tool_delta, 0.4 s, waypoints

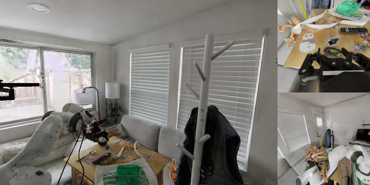R -277 602 1174, 66 61 -43, -55 1 -83, 87. Camera 622, 0 13 99, 100 -3 0

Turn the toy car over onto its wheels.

R501505494499438506500
